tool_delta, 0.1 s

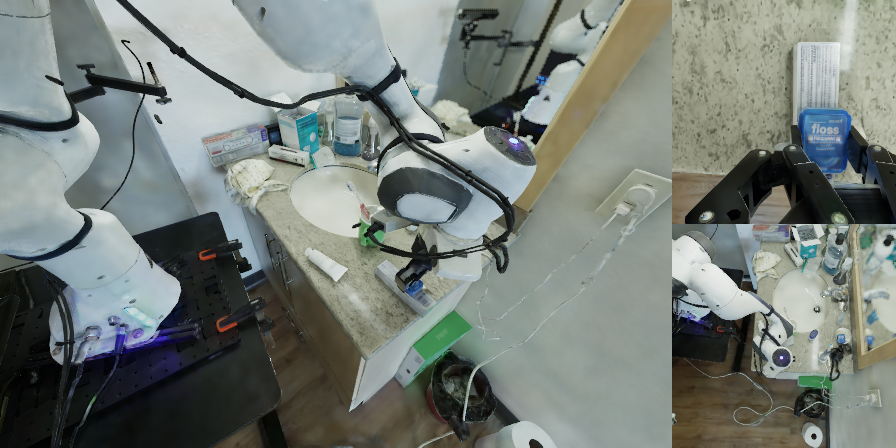R 168 476 312, -11 99 11, 79 2 62, 40. Camera 518, 1 70 72, 100 -1 0

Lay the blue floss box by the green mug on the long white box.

R504498503499500500514
